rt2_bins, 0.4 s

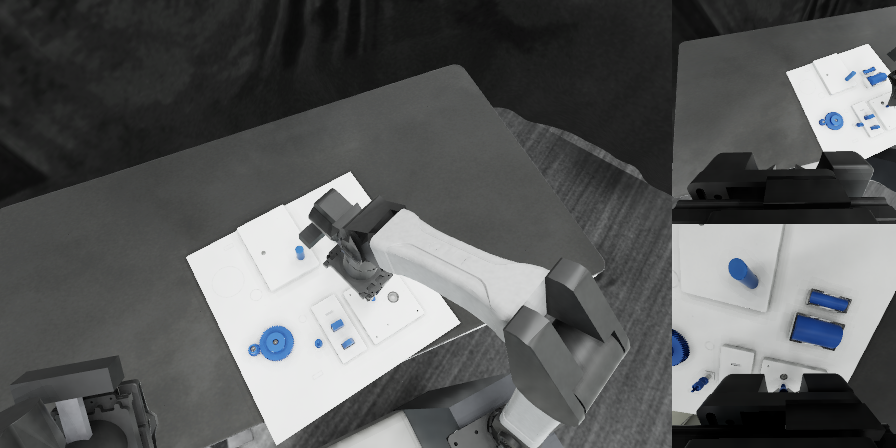R 294 -144 44, 7 2 -100, 34 -94 0, 10. L 239 236 173, 55 -15 -83, -26 -97 0, 30. Camera 147 0 762, 38 -18 -91, -43 -90 0

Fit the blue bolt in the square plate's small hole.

0 128 128 128 128 128 128 255 128 128 128 128 128 128 146
